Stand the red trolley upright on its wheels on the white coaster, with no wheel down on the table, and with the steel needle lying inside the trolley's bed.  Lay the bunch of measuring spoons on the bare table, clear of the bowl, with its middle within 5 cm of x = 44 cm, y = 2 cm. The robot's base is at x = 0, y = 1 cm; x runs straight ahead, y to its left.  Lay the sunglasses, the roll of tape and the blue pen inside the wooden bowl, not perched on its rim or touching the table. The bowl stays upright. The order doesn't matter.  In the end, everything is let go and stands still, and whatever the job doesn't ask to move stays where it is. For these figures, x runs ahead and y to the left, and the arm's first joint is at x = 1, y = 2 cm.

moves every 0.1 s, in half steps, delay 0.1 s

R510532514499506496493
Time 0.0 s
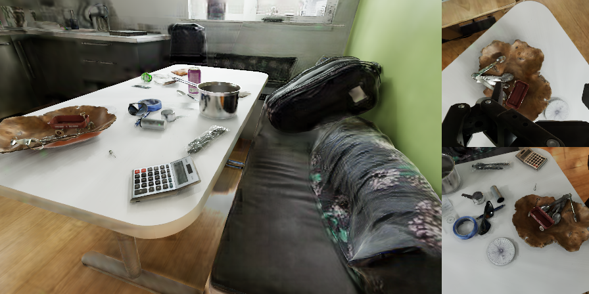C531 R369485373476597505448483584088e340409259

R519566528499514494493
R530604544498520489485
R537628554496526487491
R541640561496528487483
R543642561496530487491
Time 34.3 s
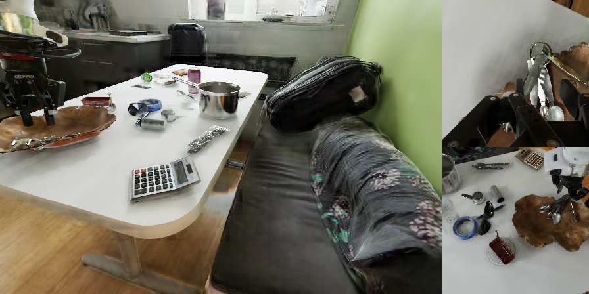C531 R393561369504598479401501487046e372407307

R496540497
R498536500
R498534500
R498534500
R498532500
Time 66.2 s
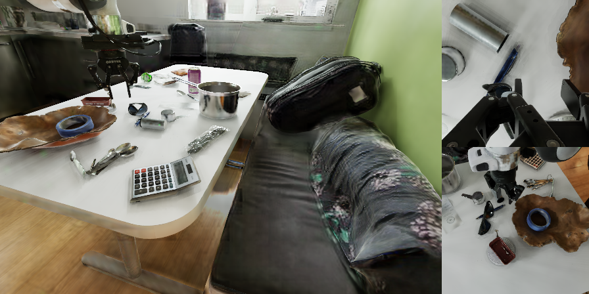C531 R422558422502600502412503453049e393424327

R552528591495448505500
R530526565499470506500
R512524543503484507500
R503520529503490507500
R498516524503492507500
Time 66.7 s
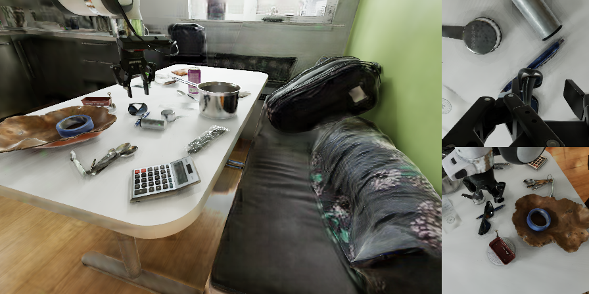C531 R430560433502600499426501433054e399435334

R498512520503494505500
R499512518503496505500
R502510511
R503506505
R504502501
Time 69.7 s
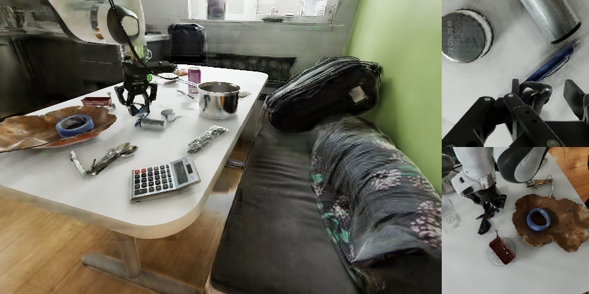C531 R429576433498600498427497432054e404444339

R507512518
R507510518503502496500
R507510516
R506510513
R504508511
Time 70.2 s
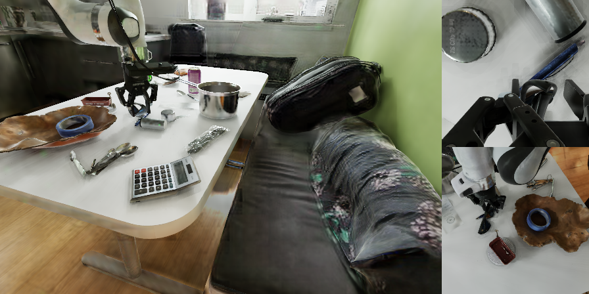C531 R429577434499600499426499432054e404445339

R503504507
hold
hold
hold
hold
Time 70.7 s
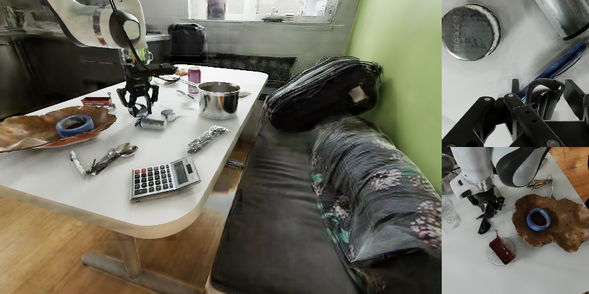C531 R430578436500600500426500433054e404446340

R499498496
R499498496
R499498496
R499498496
R499498496
R499498496
R499498496500500500460
R499498496500500500460
R499498496500500500460
R499498496500500500460
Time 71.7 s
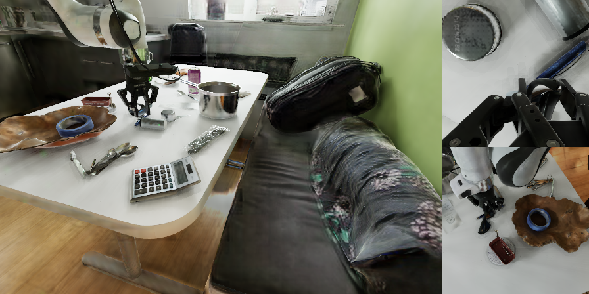C531 R430578436500600500426500433039e404446340

R499498496500500500463
R499498496500500500463
R499498496500500500463
R499498496
R499498496
hold
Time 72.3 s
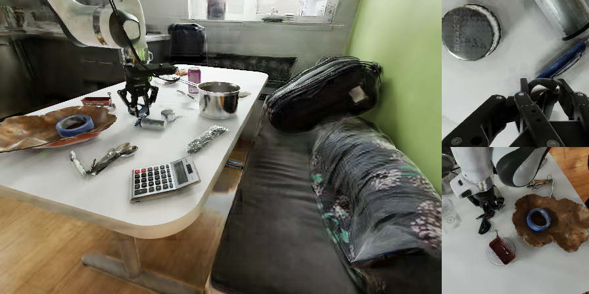C531 R429578435500600500426499433037e404446340

hold
R502472500
R502444502
R500410502
R496386499
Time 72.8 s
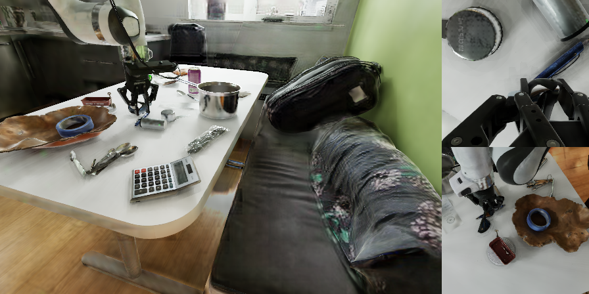C531 R430575436501600501426501433037e403444339

R491384494
R487390492
R486428489497500506490
R484462489497500506490
R483490491497498507490
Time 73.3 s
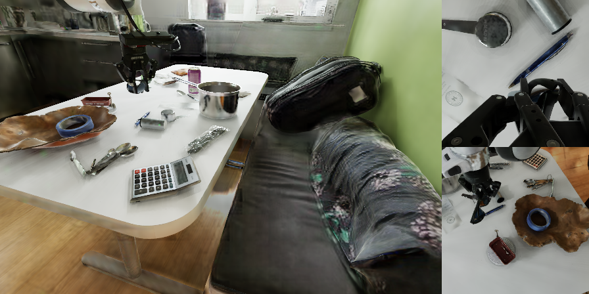C531 R431556436503600501425503434037e400435334

R485502493497498507490
R486504497499498508490
R488500500499498508490
R491498502499498508490
R493498503
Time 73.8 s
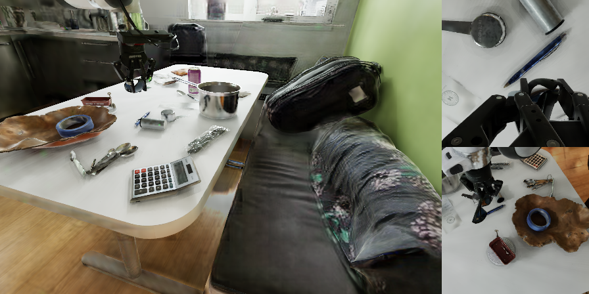C531 R430556435502600500425501433037e399434333

R499498506
R501498506
R502498509
R503500507
R503502507
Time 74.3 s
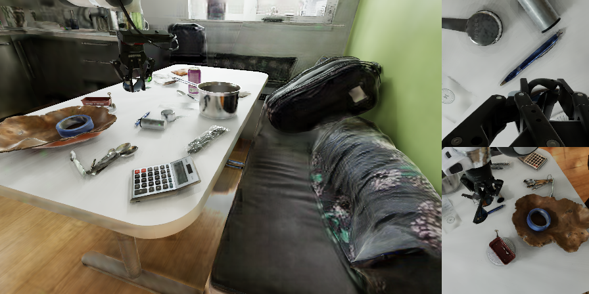C531 R429555434500600500426500433037e399434333

R501504504
R501506504
R499506504
R500504502
hold
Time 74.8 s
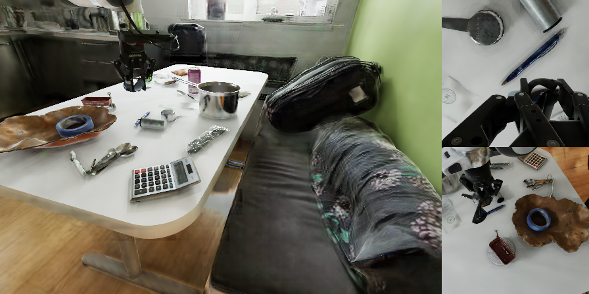C531 R430555435499600500426499433037e399434333

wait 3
R475500473502508498490
R451502446504516499490
R423502412506524499490
R404496384508530500490
R396488362509534498490
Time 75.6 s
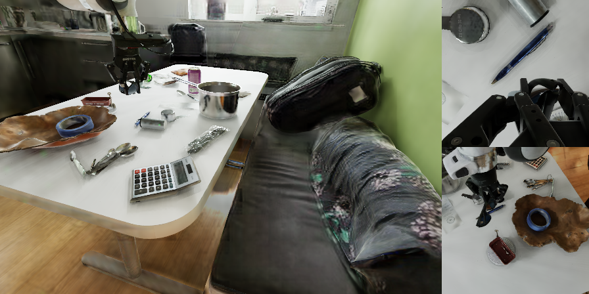C531 R423558432497600501422499437037e398431331

R396484350509536498490
R397482344507536495490
R400484341509536496490
R400486341509538496490
R404486341509538496490
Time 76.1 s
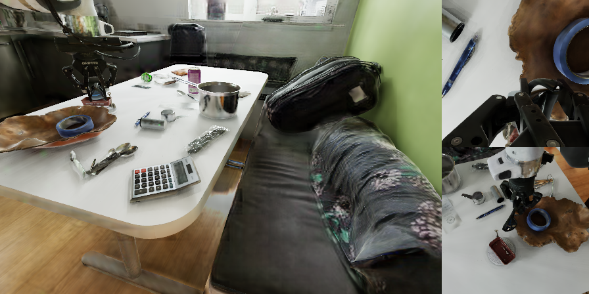C531 R403558413496600506412499453037e387418321

R406486342509538496490
R411486345509538496490
R418496350507536495490
R430506354507534493490
R455530382506526491490
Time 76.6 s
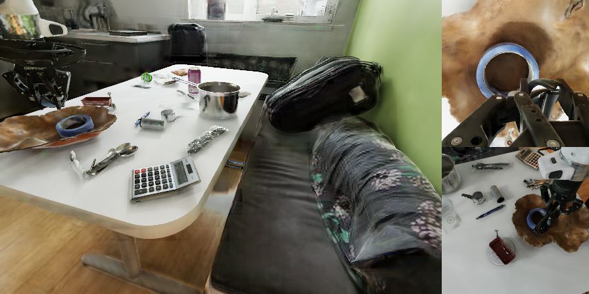C531 R381559391493599511404496473037e372409310

R475552408506518491490
R495558438504514491490
R504560460503510494490
R502556476502508498490
R499552484502506500490
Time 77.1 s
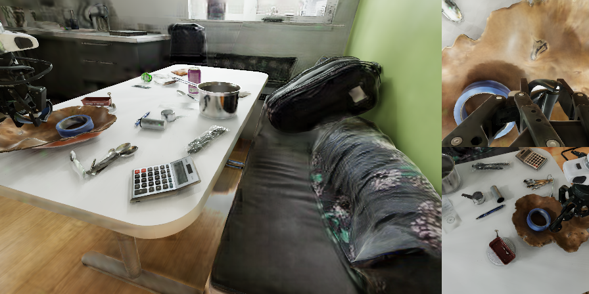C531 R377566379498599514402501480037e370408311

R498544487
R497534493
R499524496
R498516498
R501508496504504499515
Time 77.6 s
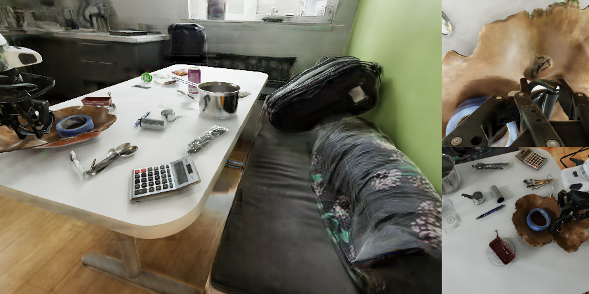C531 R377573378498599513402500481037e373412318

R501504496504504499515
R501500496504502499515
R499500494502502498509
R499500494
R500500492
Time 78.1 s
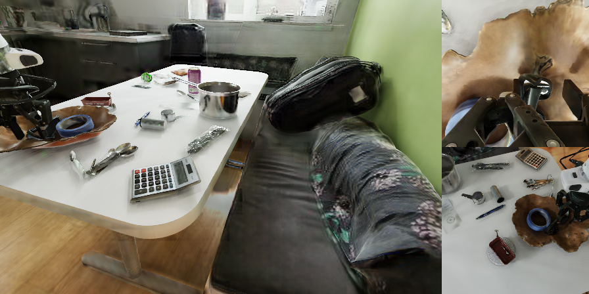C531 R377574378498599514402501482052e373413319

R498500491
R498500491
R500500492
R499500494
hold
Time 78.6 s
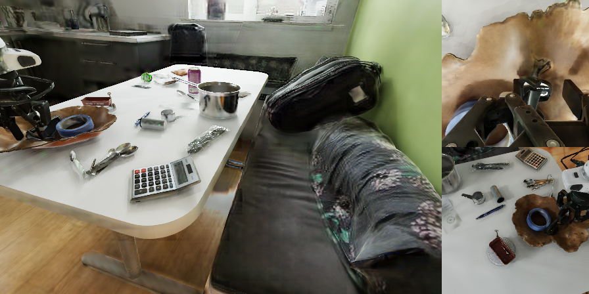C531 R377574378498599514402501482052e373413319

hold
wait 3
R500460500
R500424500
R513384507500502500500
R533356508496504497500e367442351
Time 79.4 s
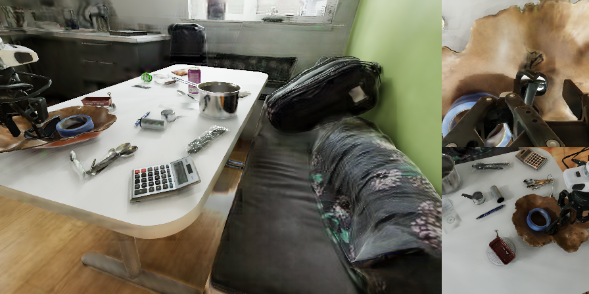C531 R374571379497599516401500483052e372411316

R567376533493504497500e406458395
R588404563491506496500e463480446
R603444589490508498492
R607480602489512502492
R607504610488514508491
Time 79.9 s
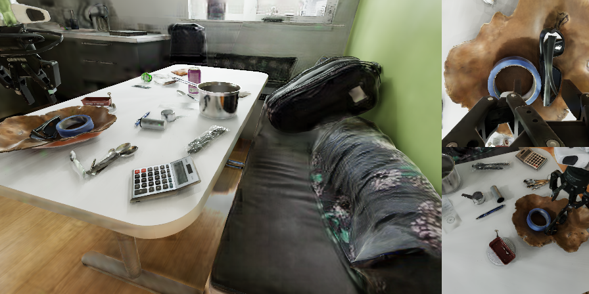C531 R387552388502599513401504487047e364406303

R606518620488516512500e654554580
R604522626488516512494e651566584
R605520632488516512500
R605518634490516510493
R605514634490516508500
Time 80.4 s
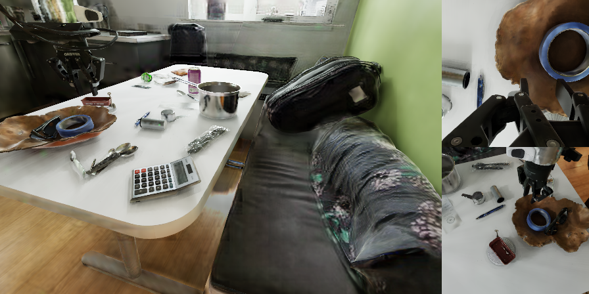C531 R407551406503600508400503496037e383413313

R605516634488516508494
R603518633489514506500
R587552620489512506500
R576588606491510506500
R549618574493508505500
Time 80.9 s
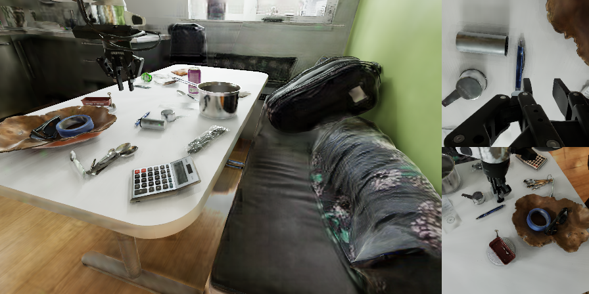C531 R425554426502600503400502504031e397426326

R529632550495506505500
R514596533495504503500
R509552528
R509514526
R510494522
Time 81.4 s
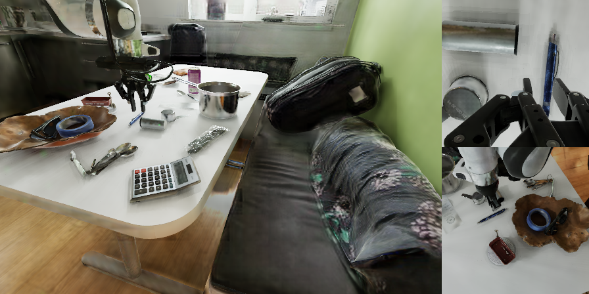C531 R429573431500600499400500507031e404441336

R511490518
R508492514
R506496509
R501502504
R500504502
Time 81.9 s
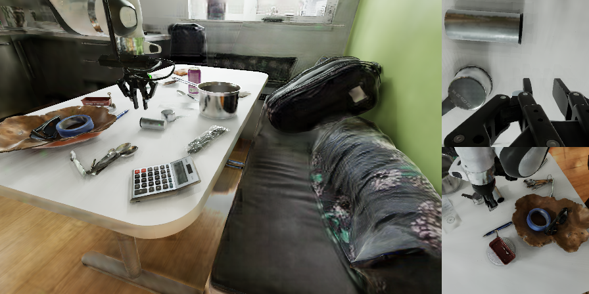C531 R430571434501600501400501507031e404441336

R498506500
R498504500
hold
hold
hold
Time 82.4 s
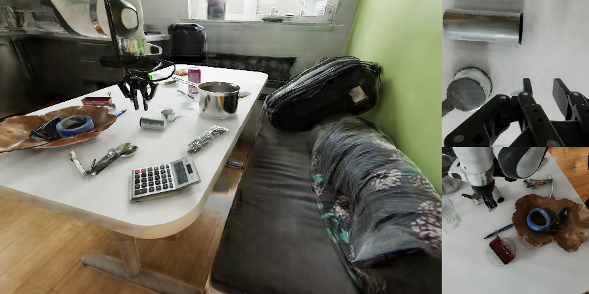C531 R430572434500600500400500507031e404442337

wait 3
R473488491500504502500
R446480484500508502500
R421476479500510502500
R404474472500510500500
R400480471500508500500
R402486471502506498500
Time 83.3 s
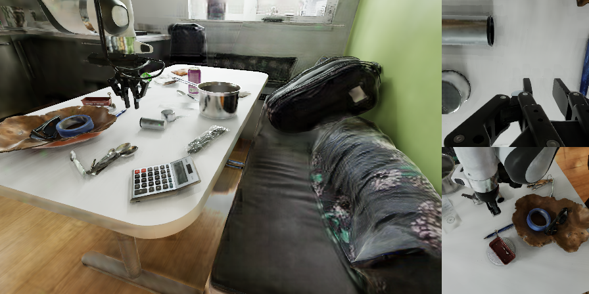C531 R420571434500600499401500511031e401440337

R409496475
R415502478
R444502481
R471498482
R493494484
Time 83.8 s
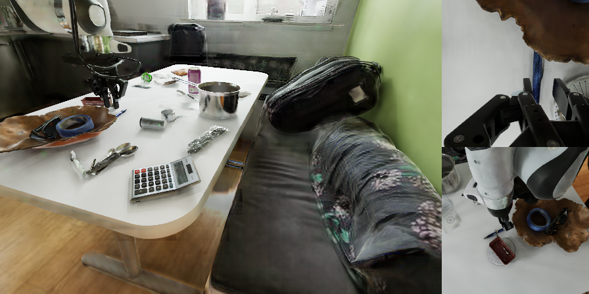C531 R404571433499600498401500513031e396436338

R503492484
R505492485
R503492484
R503492484
R500494488
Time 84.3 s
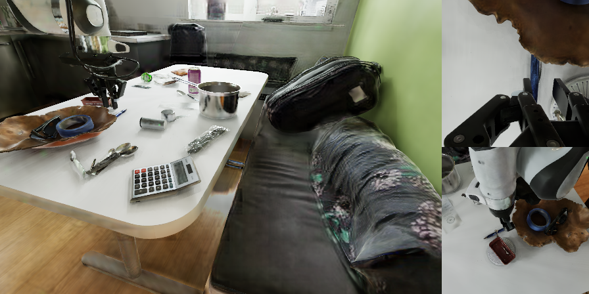C531 R404571432500600499401500514031e395435338

R500496492
hold
hold
R502502502
R499502504
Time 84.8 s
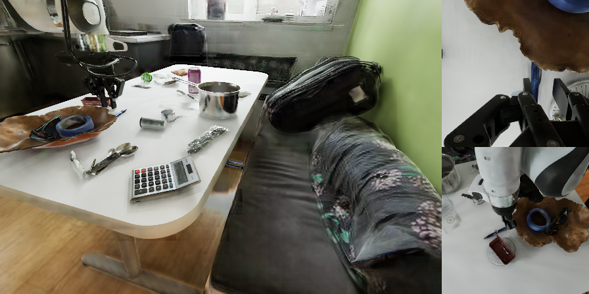C531 R404570431501600500401501514031e395434336

R499502504
R499502506
R499502506
R499502506
R499502506
R499502506
R499520506
R501534506
R500546508
R502546509
R506542509
R508536510
